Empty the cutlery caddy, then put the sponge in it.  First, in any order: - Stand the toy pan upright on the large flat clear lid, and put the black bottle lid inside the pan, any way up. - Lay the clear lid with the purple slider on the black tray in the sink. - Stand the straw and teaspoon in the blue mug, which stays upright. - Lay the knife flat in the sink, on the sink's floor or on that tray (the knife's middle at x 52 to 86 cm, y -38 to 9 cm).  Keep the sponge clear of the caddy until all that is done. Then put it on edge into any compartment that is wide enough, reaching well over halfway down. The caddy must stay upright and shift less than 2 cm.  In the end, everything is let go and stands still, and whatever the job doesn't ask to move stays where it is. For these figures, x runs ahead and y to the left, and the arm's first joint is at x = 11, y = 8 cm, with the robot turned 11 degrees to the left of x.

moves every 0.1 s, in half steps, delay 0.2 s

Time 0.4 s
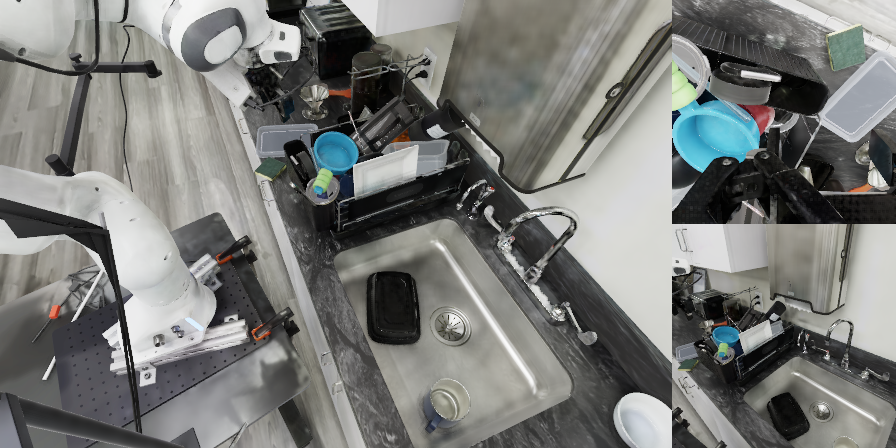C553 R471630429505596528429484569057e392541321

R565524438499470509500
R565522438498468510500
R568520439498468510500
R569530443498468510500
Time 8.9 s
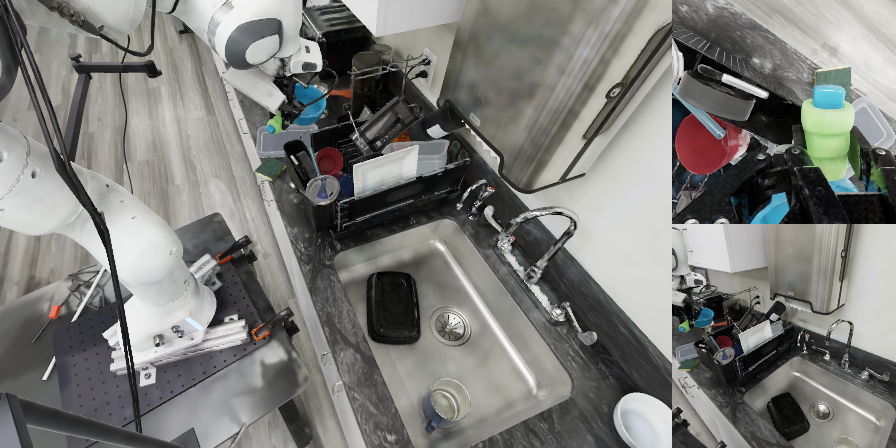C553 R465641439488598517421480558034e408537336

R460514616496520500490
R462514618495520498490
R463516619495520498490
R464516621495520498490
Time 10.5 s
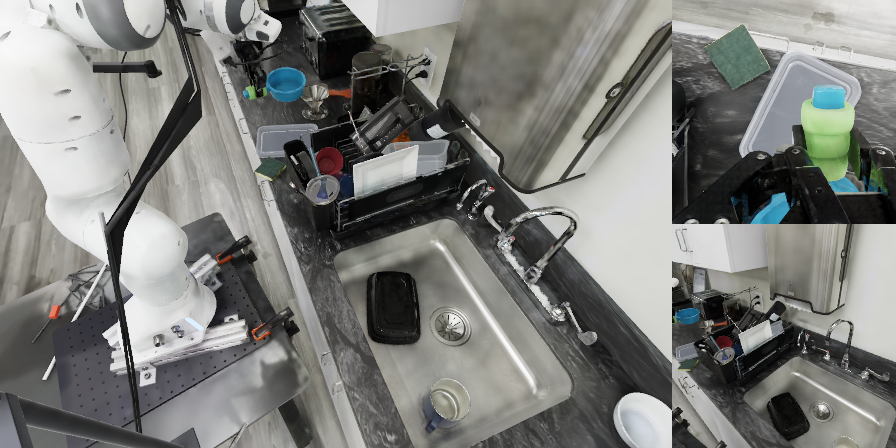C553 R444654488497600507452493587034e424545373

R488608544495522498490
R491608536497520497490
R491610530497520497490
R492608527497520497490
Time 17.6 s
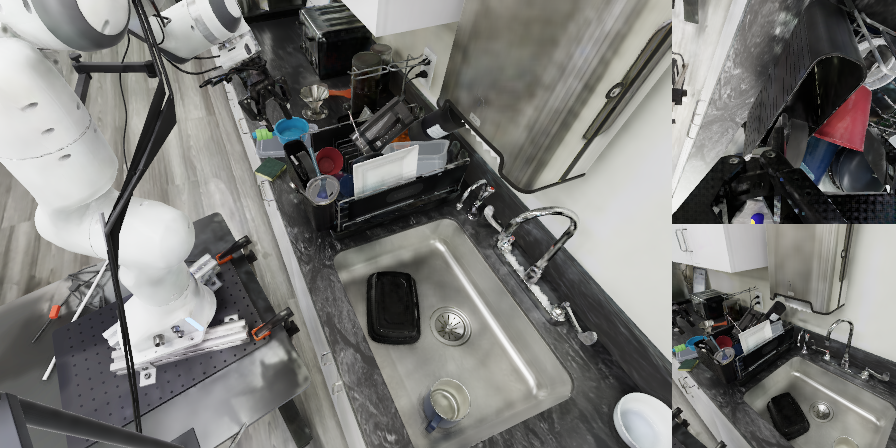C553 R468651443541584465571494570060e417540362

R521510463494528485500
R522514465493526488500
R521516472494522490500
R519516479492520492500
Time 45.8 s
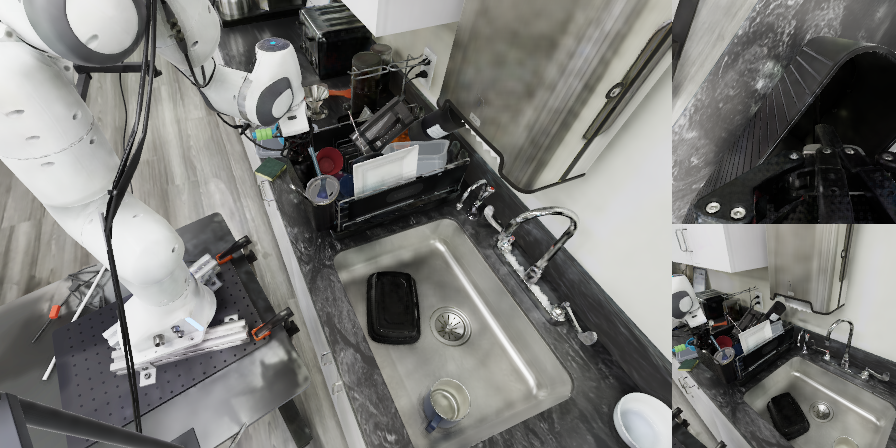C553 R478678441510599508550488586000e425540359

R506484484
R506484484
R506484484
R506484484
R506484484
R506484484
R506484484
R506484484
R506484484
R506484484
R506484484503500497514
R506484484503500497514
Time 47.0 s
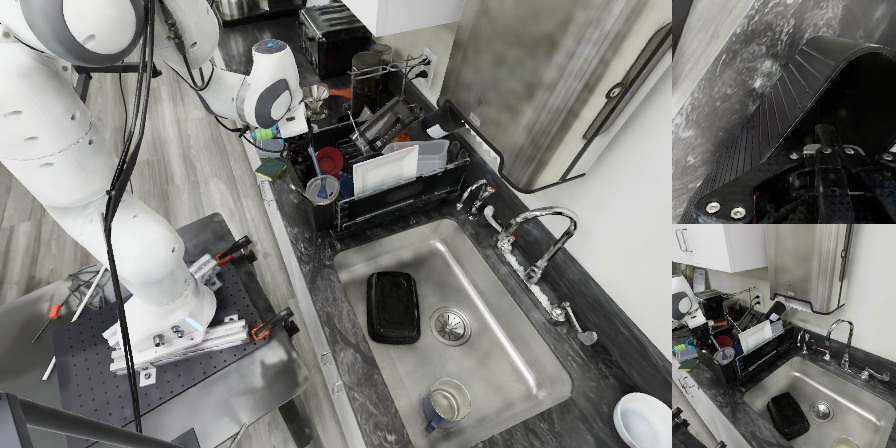C553 R478678441510599508550488586000e425540358

R504484483503500497512
R503484486
R500482496
R499484503
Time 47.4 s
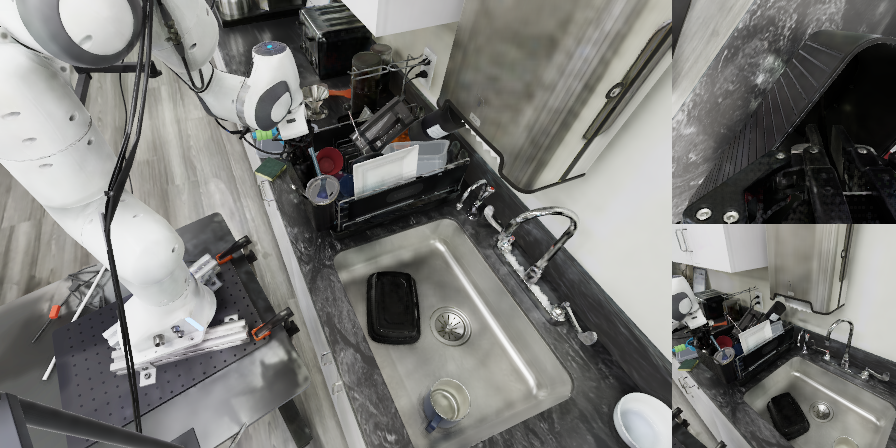C553 R479678438511599508550487585014e424539357

R497488503
R496492506
R496496506
R496500506
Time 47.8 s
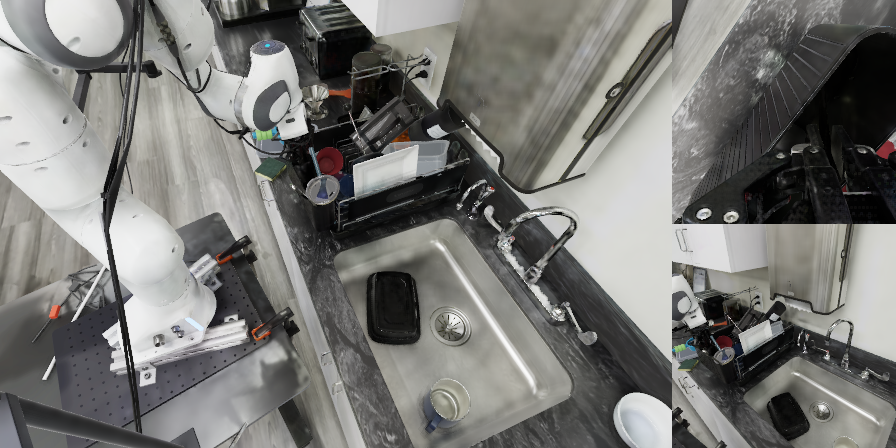C553 R480676438512599510550485585014e423539356

R496502506
R496502506
R496502506
R496502506
R497502503
R499504503
R498504501
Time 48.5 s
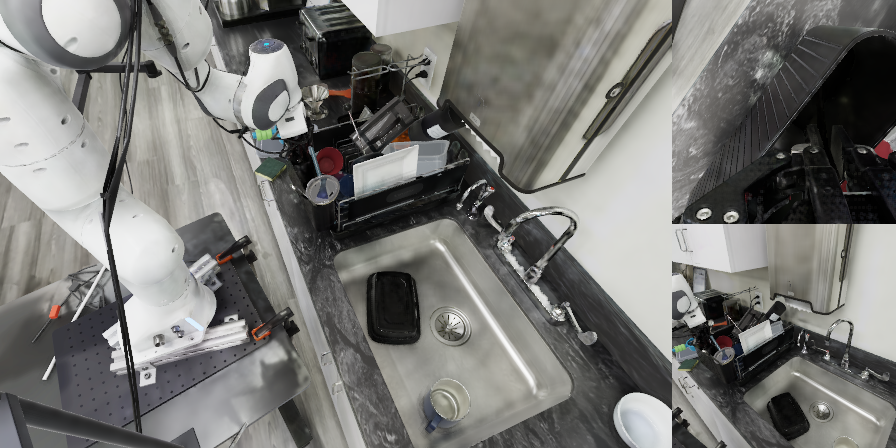C553 R479676439512599510550485586014e423539355

R498504501
R498504501
R498504501
R500504500
R500504500
R500504500
R500504500
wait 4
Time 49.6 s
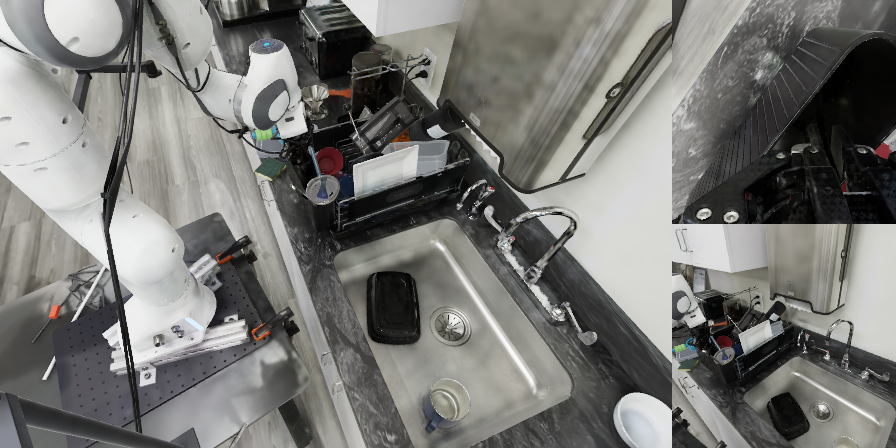C553 R479676439512599510549485586014e423539356

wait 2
R498506501
R498512501500498500500
R499516503
R500520504502496499500
R500516506
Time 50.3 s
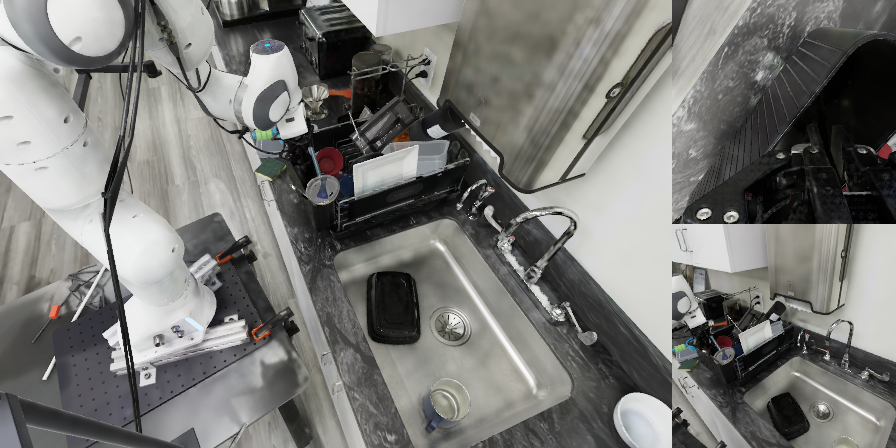C553 R479677438512599509549486586014e424539357

R500512506
R500506504
R500504504
hold
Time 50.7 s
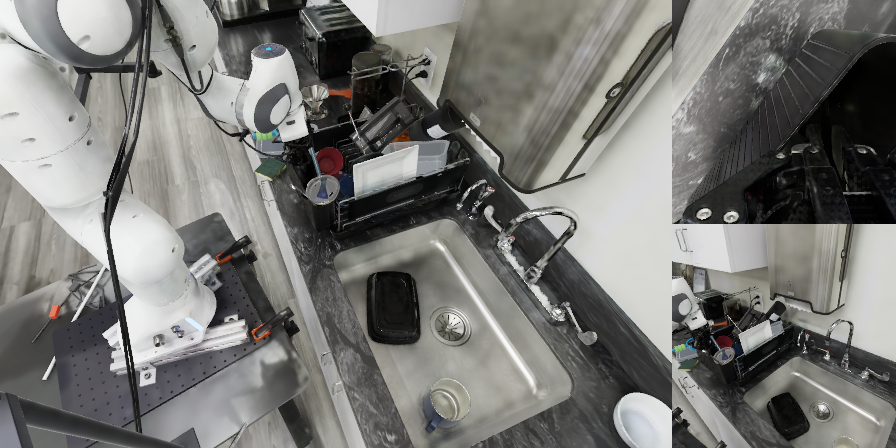C553 R479679439511599509549486586014e425540358

hold
hold
hold
R499500498502498499486
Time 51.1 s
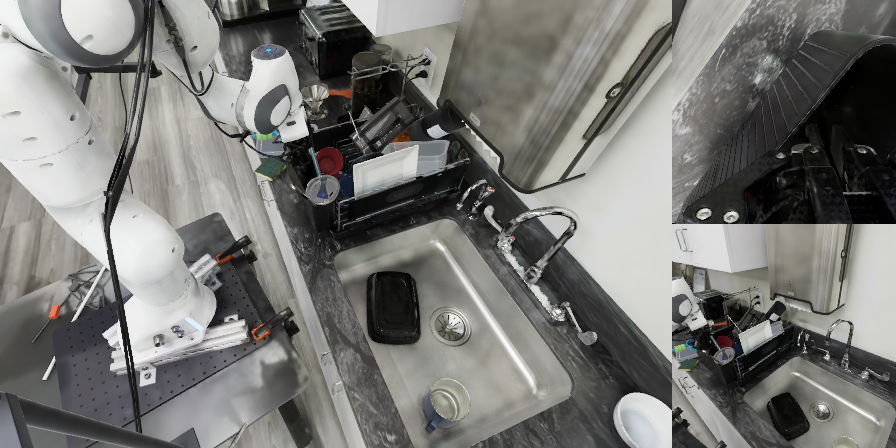C553 R479679439512599510548486586014e425540358

R499500498502498499486
R499500498500498500488
R499500498500500500493
R499500498500500500493
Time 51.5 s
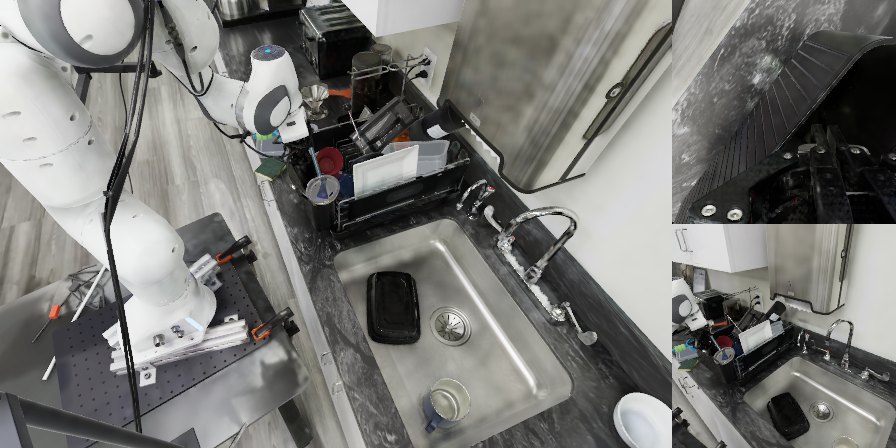C553 R479679440512599511548485587007e424539357

R499500498500500500493
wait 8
R499456498
R502410499
R504368498
R504334498
R505320496500496500494
R502322490498492501494
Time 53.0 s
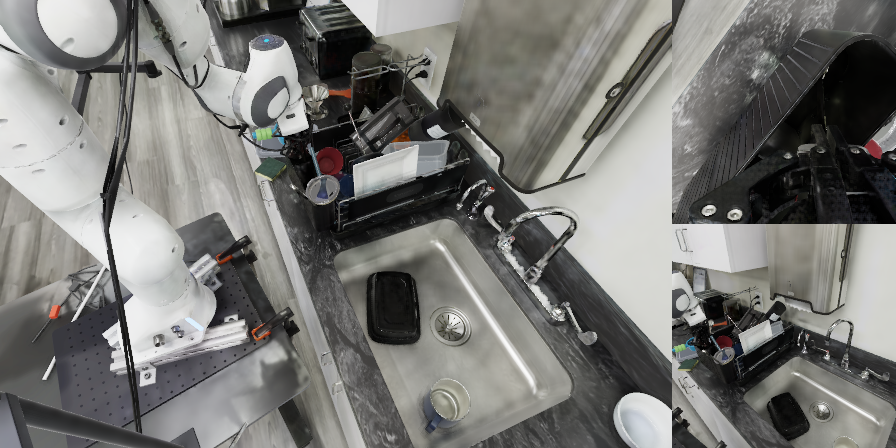C553 R480668440512599511547484587006e420538351

R502332480497482499494
R506340472496474500494
R516374450496472500494
R525404431496470500494
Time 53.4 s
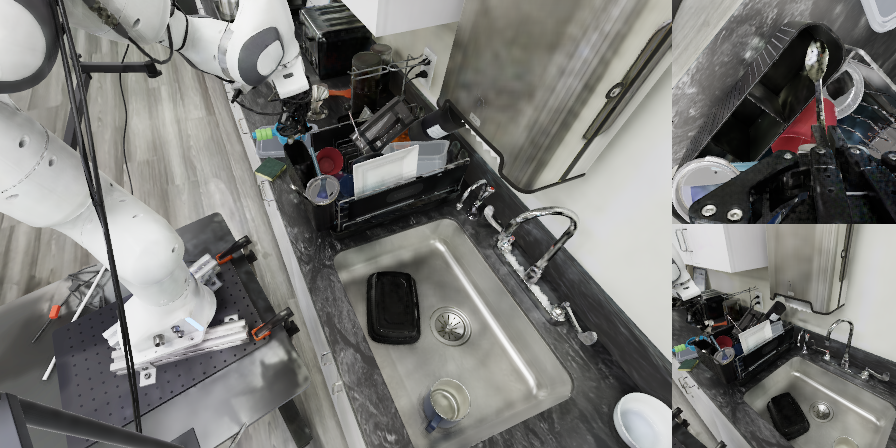C553 R482641438514598513537483591006e410537337

R529434423496472500494
R529460414496474500494
R531478407496476500494
R530490401496478500494
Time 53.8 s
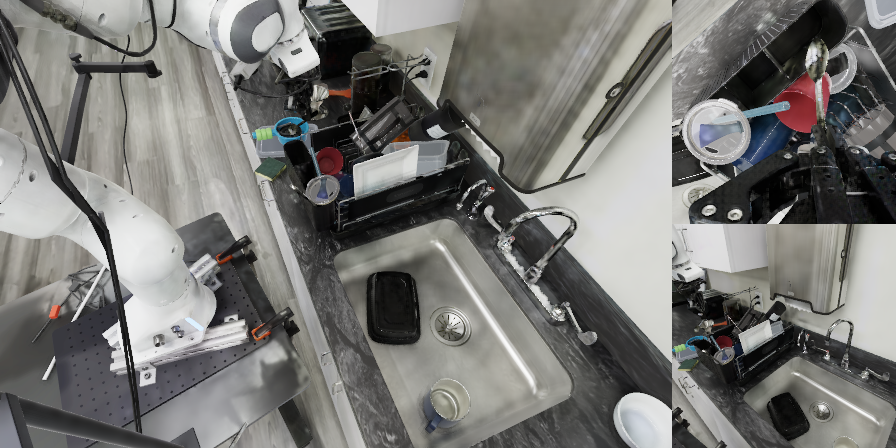C553 R487632430514598514525482595006e406537330

R531494396496478500494
R530494394495476498494
R532492396495476498494
R534492395494476496494
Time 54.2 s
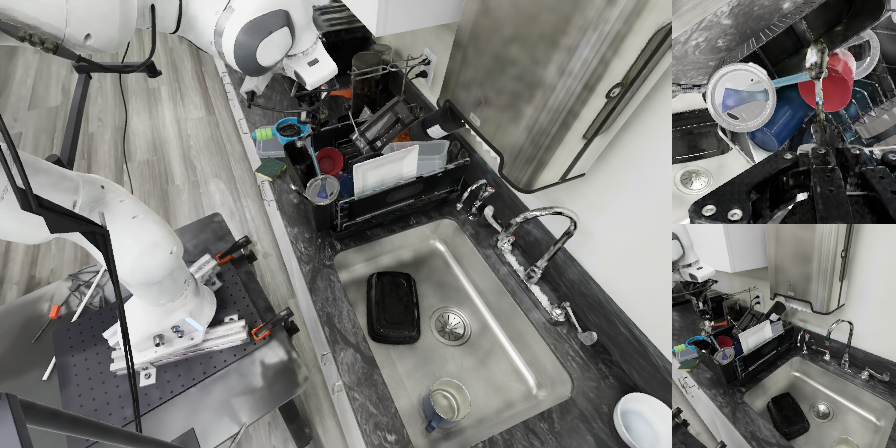C553 R493633418513598516513482598006e404538324

R534492395494476496494
R535494397494476496494
R538494398494476496494
R543496400495476498494
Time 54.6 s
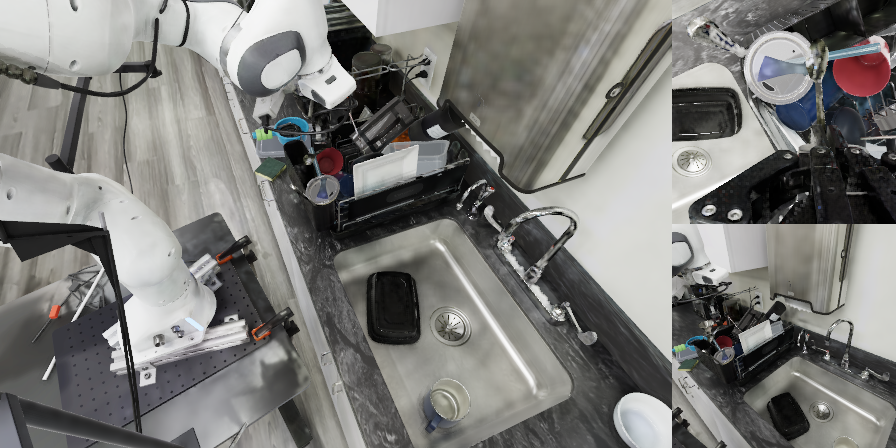C553 R499633405513598517500483599006e402540319

R544496402495476498494
R549498404493476499494
R552498407492476497494
R556498412492476497494
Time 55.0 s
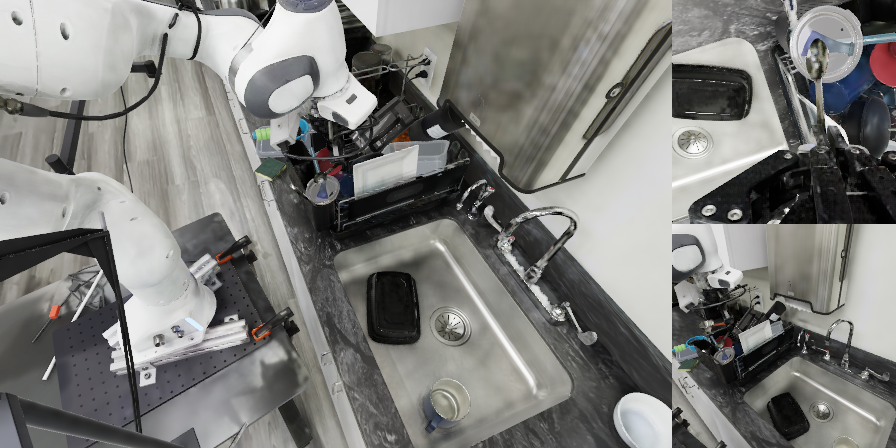C553 R506634392513597519488483598006e401541315

R564496415492476497494
R572498418492476497494
R579500419492476497494
R585504423492476497494
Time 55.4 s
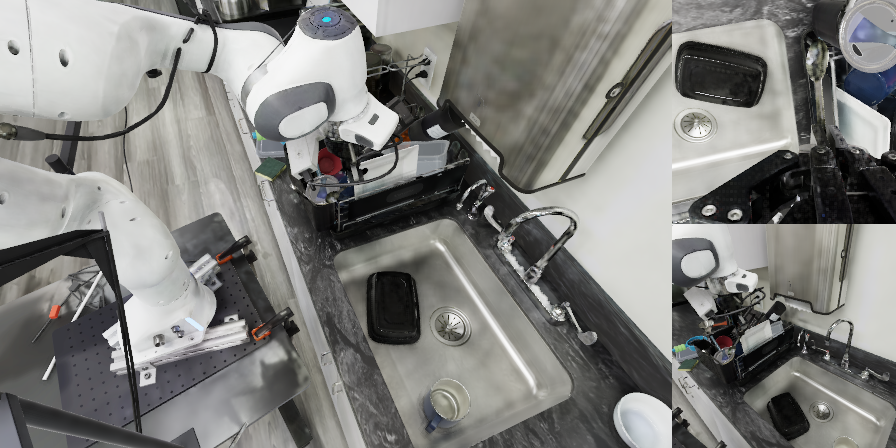C553 R514635380513597520475483595006e403541314

R591506427490476498495
R594508435492476497495
R595510441493476499495
R596512445495478498496
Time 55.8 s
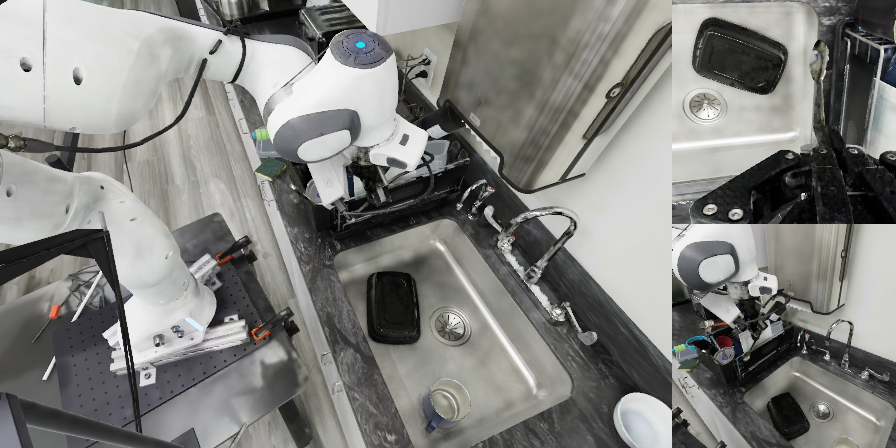C553 R524637368512597520463486592005e408540315

R599512446495478498496
R598516444494478496496
R596518440494476496496
R594520439492476497496
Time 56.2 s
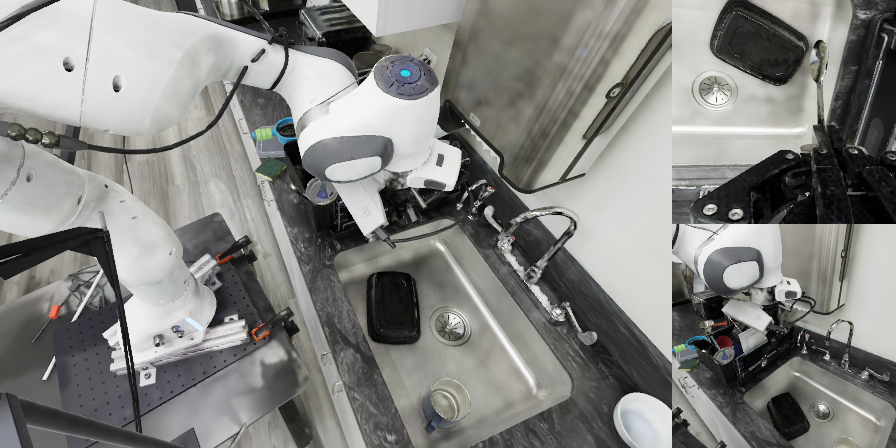C553 R535640360511597522452486586004e416539320

R591524436491476495496
R587528433491476495496
R584530431491474495496
R578534427490474496496
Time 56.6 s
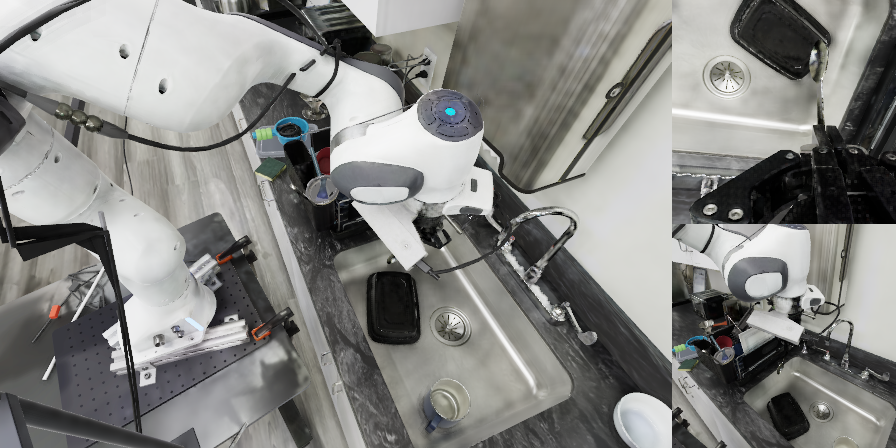C553 R544645351510597524441487580004e426539330

R573538424488474496496
R564540426488474498496
R557544424489474500496
R551548425492472501496
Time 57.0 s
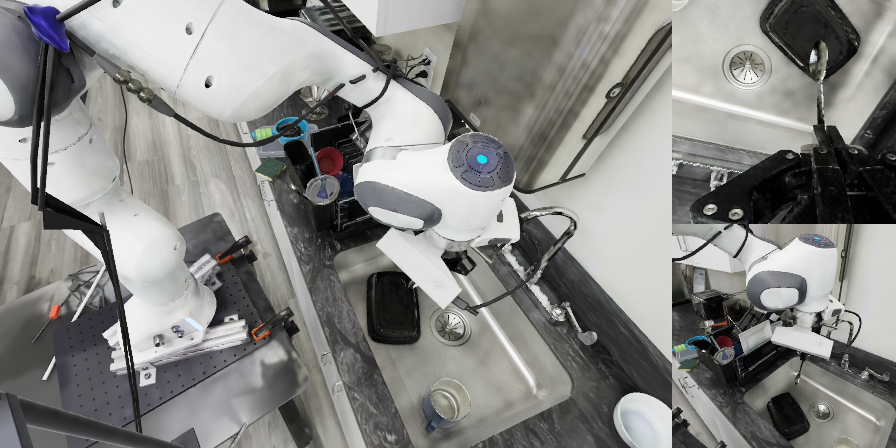C553 R553651340512596524431491572004e437541342

R548550428494472502496
R544552430494472502496
R543552432496474502496
R542552435498474501496
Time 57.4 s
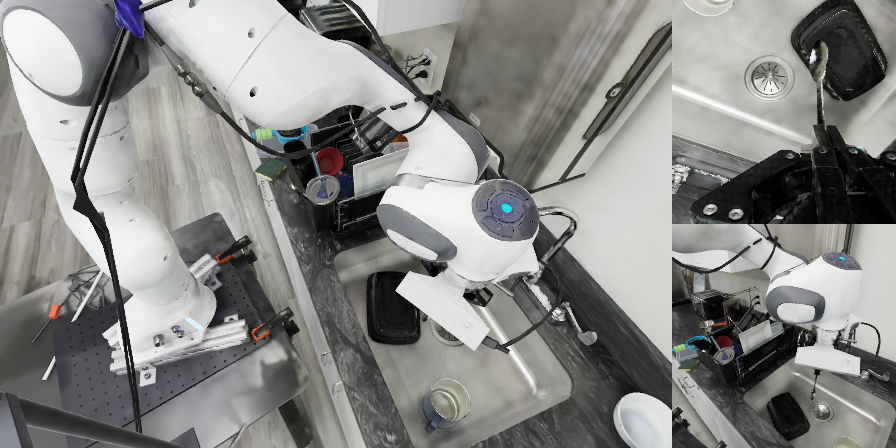C553 R558660328511597522422495563004e449546350

R541550437500474500496
R543550437500472500496
R544550438500472500496
R544552438500472500496
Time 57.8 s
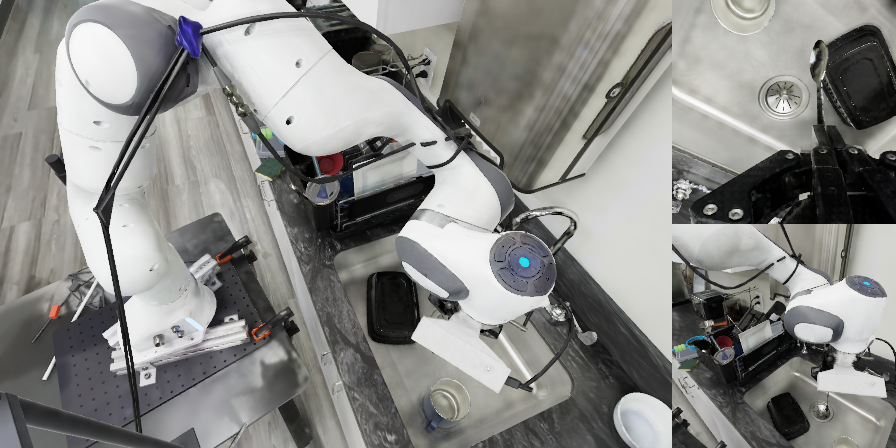C553 R561669316510597521415497553004e459552351

R544554440502474499496
R543554443503474501496
R539558453503474501496
R536558468503476501496
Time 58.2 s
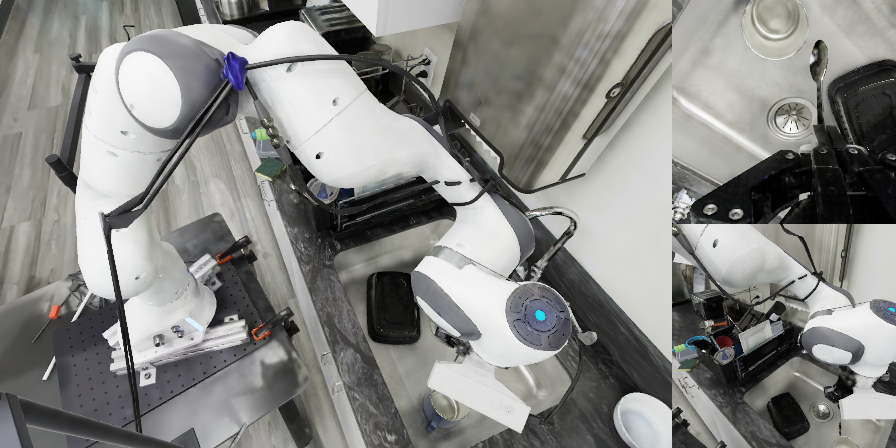C553 R564678305508598521409499542004e468559348

R534554482504478498496
R531544491504480498496
R530534494504484498496
R530520498504488498496
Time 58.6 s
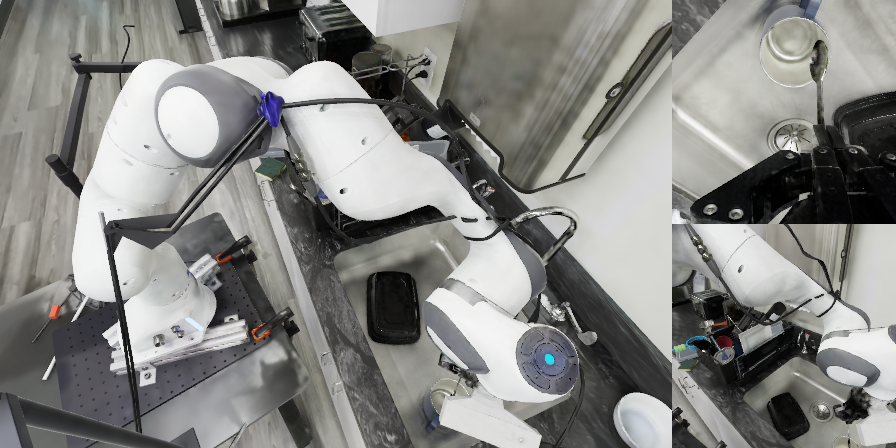C553 R566688299506598521406499533004e475566344

R527514502504490498496
R524512505504492498496
R523512508504492498496
R521512509504492498496
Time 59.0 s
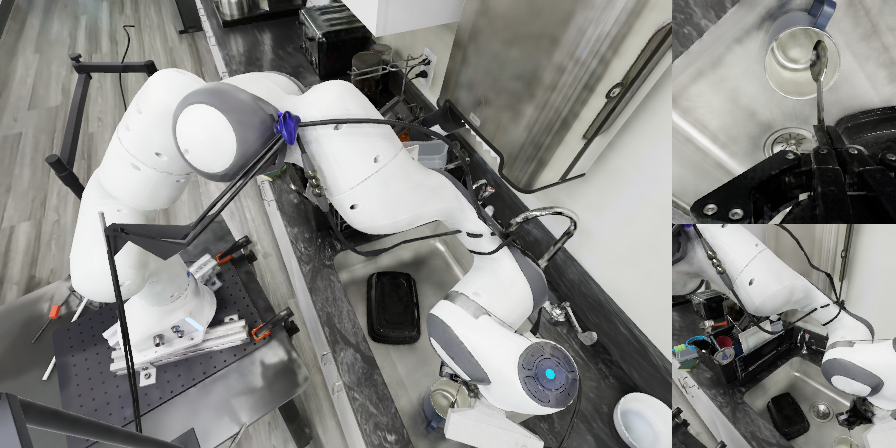C553 R567692297505598521404499528004e478569343

R521512509504492498496
R523512508504494498496
R523508508
R522502506
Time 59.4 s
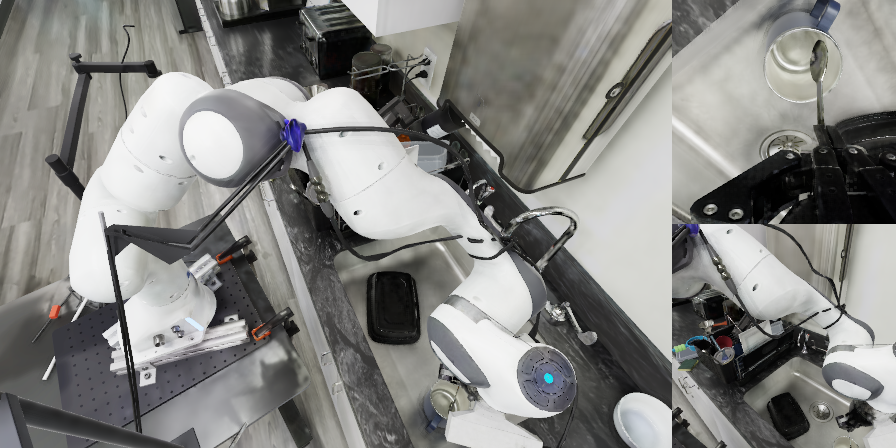C553 R567695298504597522403499525004e479571343

R522498506
R523494508
R523494508
R518494508
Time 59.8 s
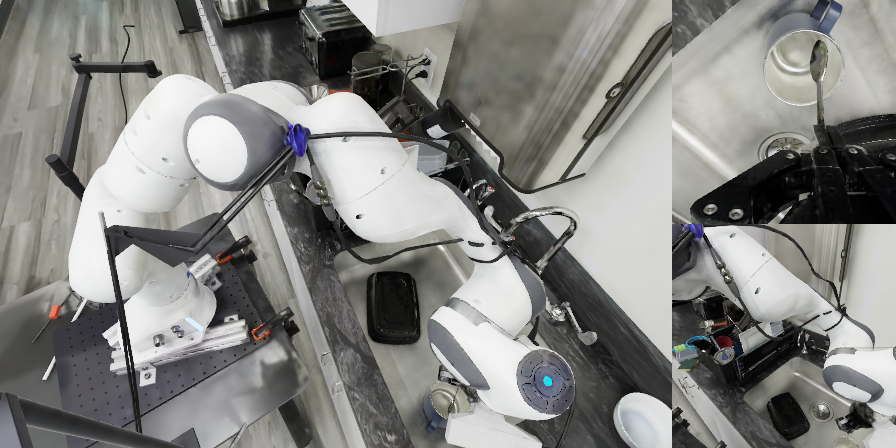C553 R567695297505597522403499525004e480572342

R510498504
R503500503
hold
R496500502
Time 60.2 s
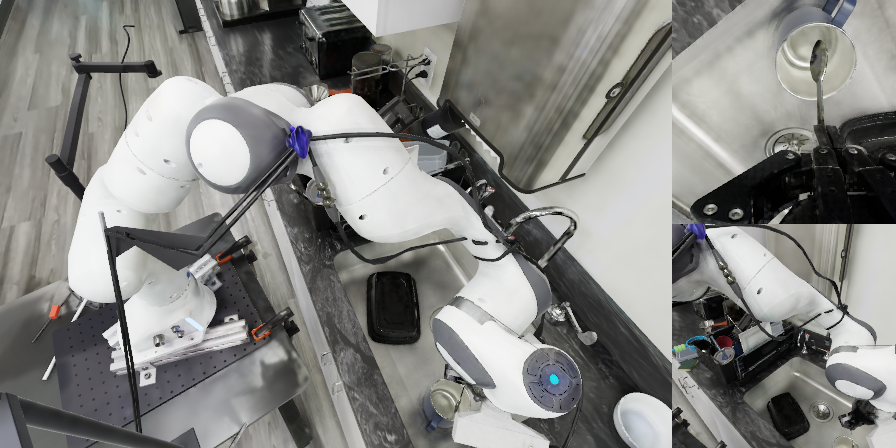C553 R570695298506597522403500524004e480572342

R497498503
R497498503
hold
hold
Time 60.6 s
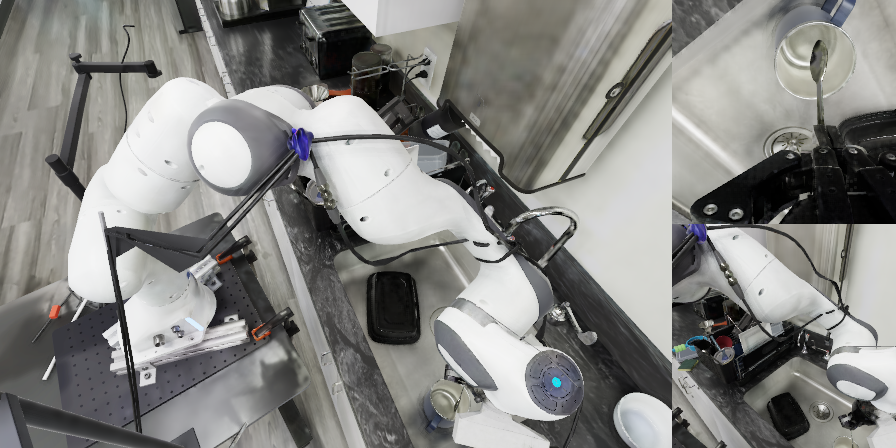C553 R570695298505597523403499524004e480573341

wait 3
R499528503504500498496
R501558502507500497496
R500584500509500496496
R501598491509498496496
R507594486507498495496
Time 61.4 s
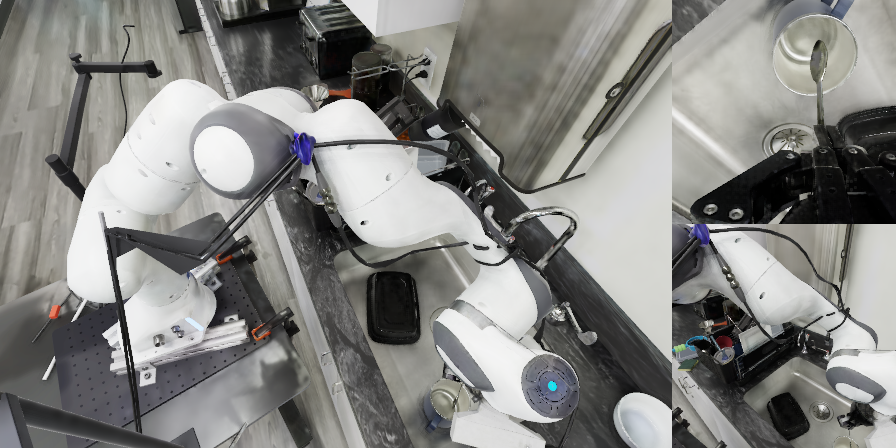C553 R569701301505596529403498524004e482576339

R513580484504498494496
R517564484502500495496
R518552486500500494496
R516540487500500494496
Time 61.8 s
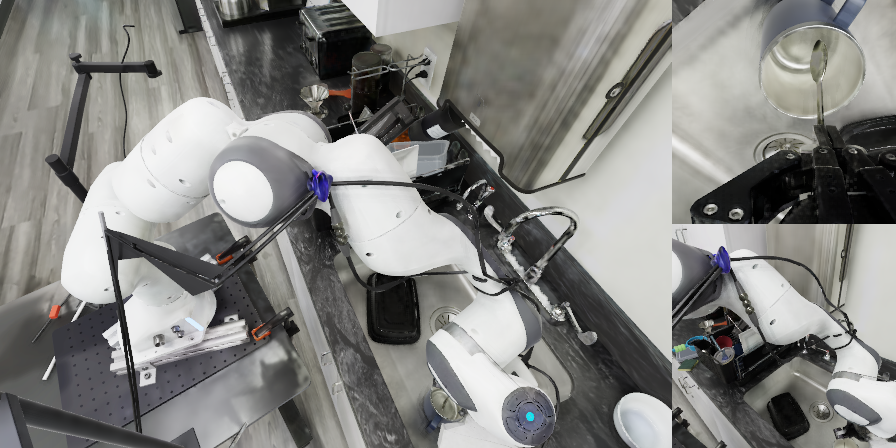C553 R568712300505594534403497524004e485581336

R514536488498498494496
R514532488498498494496
R512530488
R512530486498500494496
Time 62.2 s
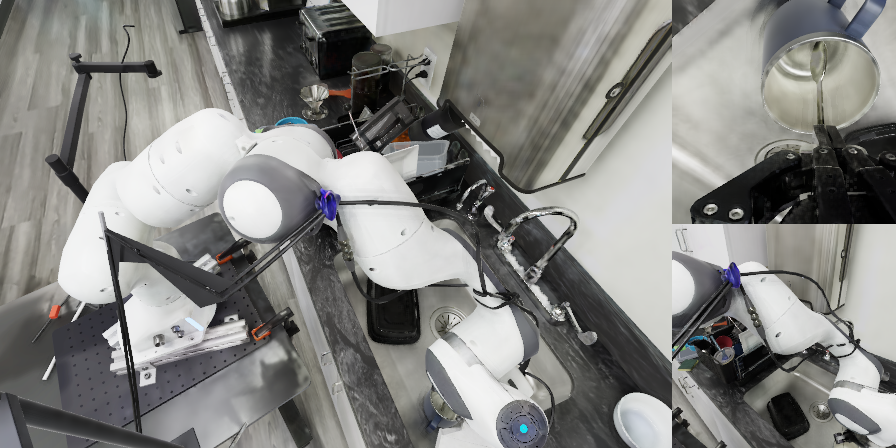C553 R569716300506593536403497524004e487585334

R510530487
R509528485
R509522485
R510518487
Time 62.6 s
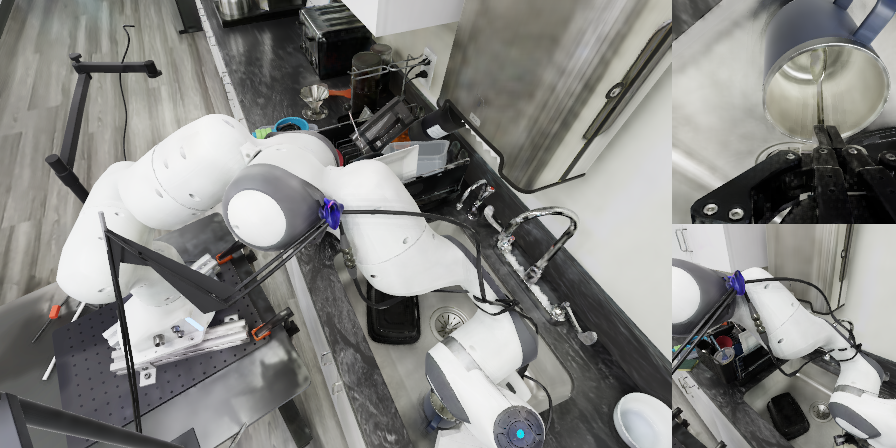C553 R569719300507593537403497524004e487586333

R510514487496500495496
R508512488496500495496
R507512486496500495497
R507512486494500496497
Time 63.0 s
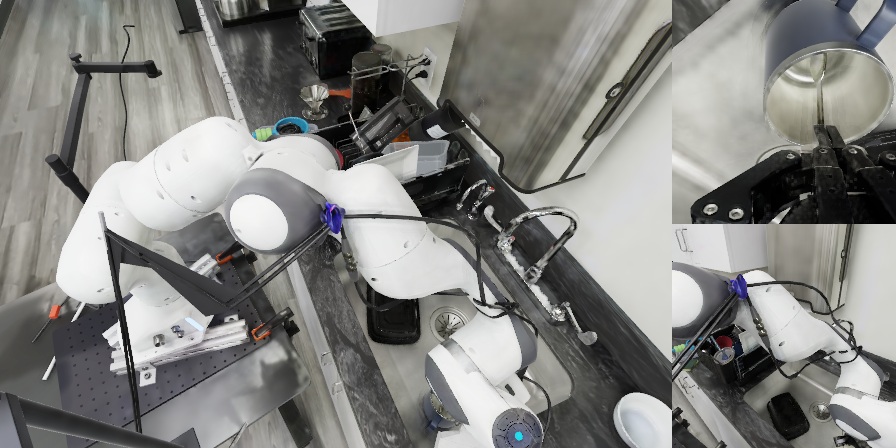C553 R569720300507593537403498524004e488587333

R506510489
R504506494
R502504499
hold
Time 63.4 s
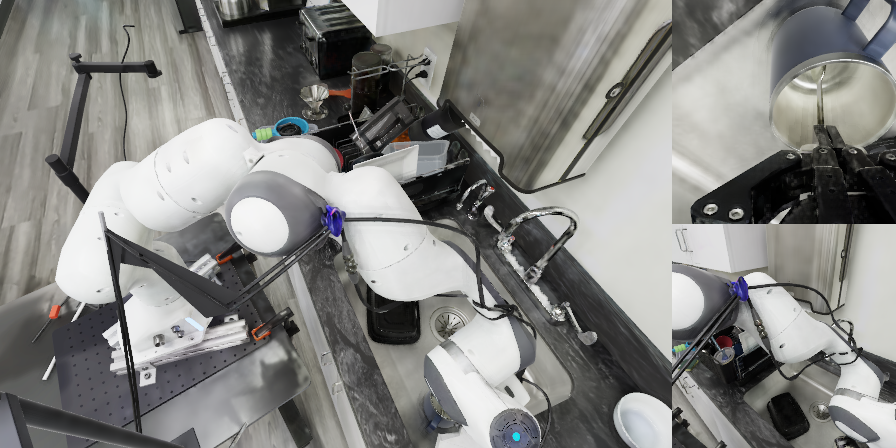C553 R570721299508593535403500524004e488588332

hold
hold
R500498500500500500537
R500498500500500500537
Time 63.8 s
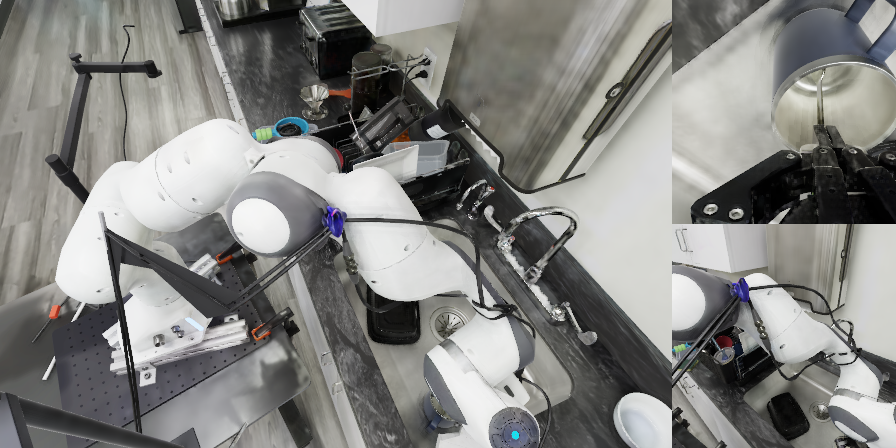C553 R570721299509593535403500524004e488588332

R500498500500500500535
R498498501501500502526
R498498501501500502517
R498498501501500502508
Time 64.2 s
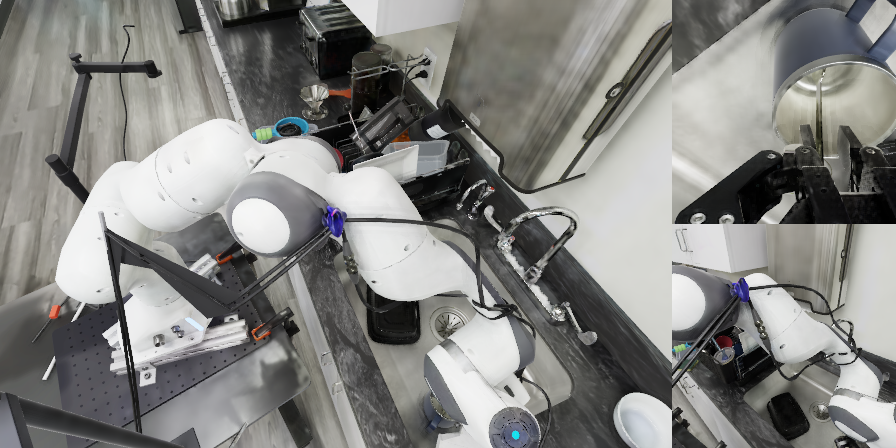C553 R571721299509593535403500524032e488588332

hold
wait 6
R493456505
R491412510
R479380533494498500500
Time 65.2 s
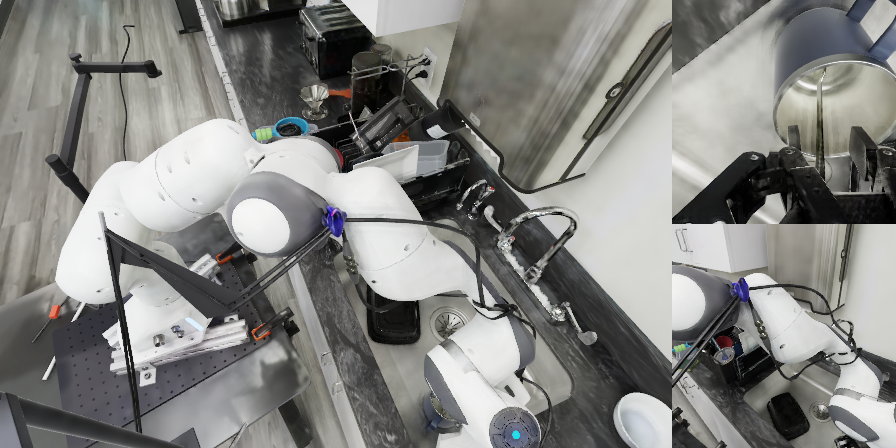C553 R571720299509593535403500524040e487585333

R464362558488498498500
R439370593482496499500
R419388614478498498500
R407404621473498498500
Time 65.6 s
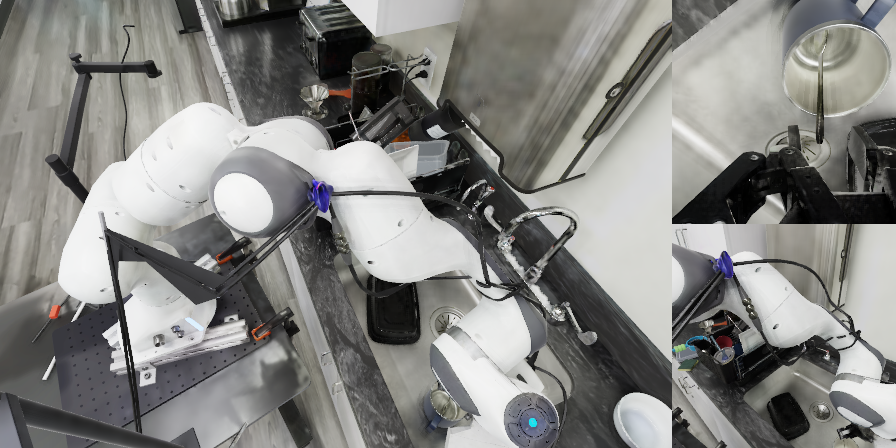C553 R571704303509594532402502522040e482577338

R398414620472498496500
R397416617472498496500
R397414612474498494500
R397412608475498493500
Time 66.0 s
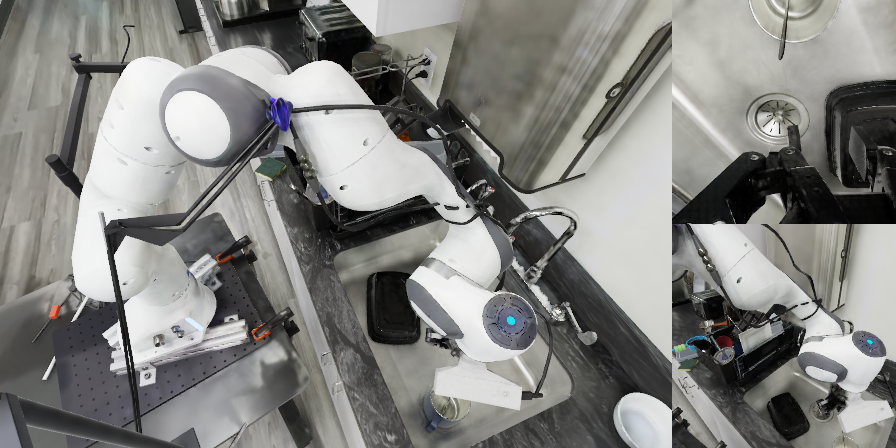C553 R563692320509598519402505518040e469561349

R397412608475496493500
R394412605477496492500
R391414604479496491500
R386416601483496490500
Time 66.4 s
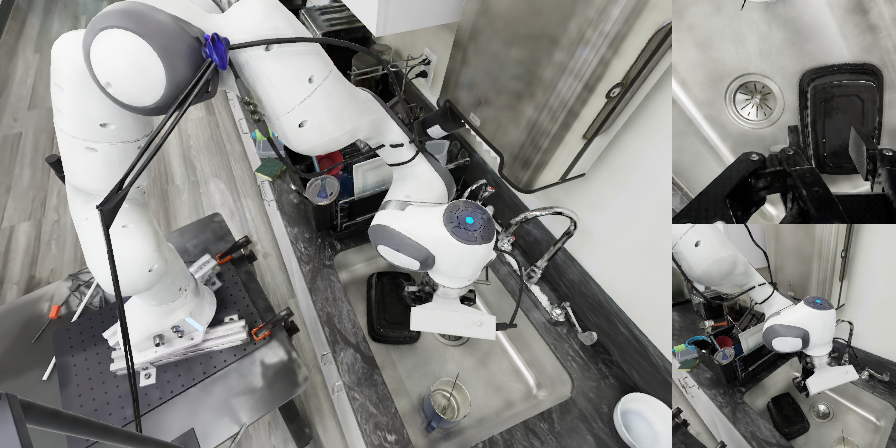C553 R552680335509600503401508514040e452548352

R383418603486496488500
R377420601488494488500
R372420599491494489500
R379426589494494492500
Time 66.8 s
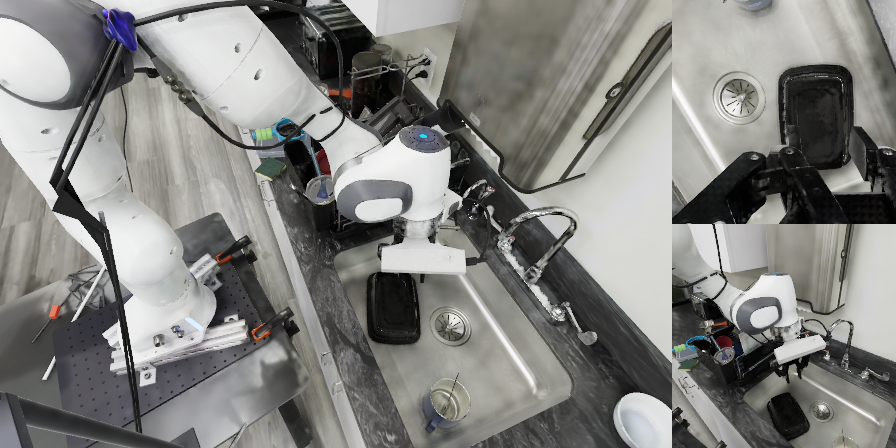C553 R539668347512598487401514510040e434540343

R390432578495496493500
R401440563493496494500
R407450558489496494500
R412456560487496495500
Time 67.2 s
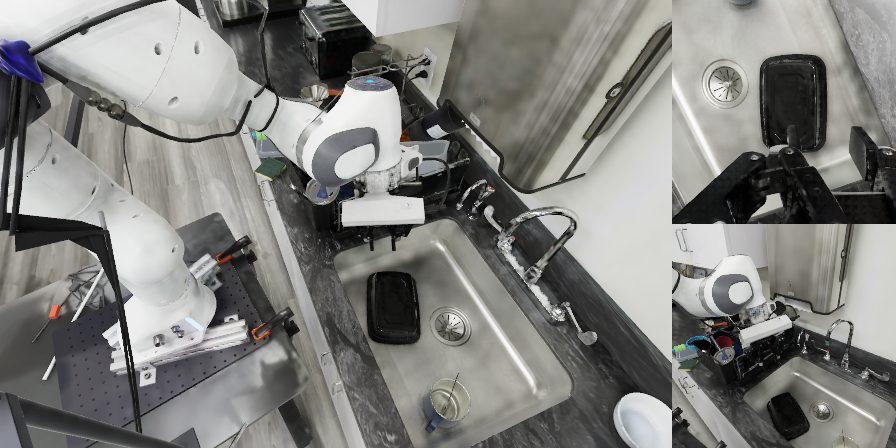C553 R525658359515597481402516507040e420538328

R417462561486494493500
R421468565484494494500
R424472568484494494500
R428474571484494494500
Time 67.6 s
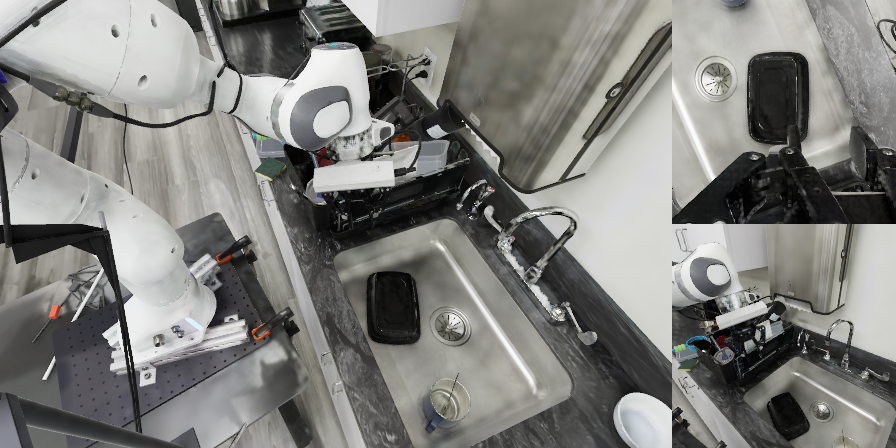C553 R514651368517595474402518504040e414538324

R433480578482494494500
R437484583482496494500
R442486585483496496500
R449492591484496498500
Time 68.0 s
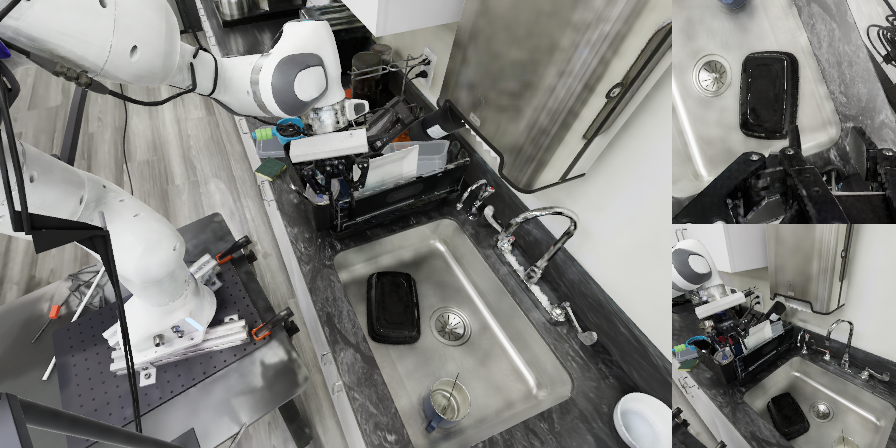C553 R505648378520592466402521499040e412538326

R453498595484498498500
R456502598482498499500
R455504601482498499500
R455506601482498499500
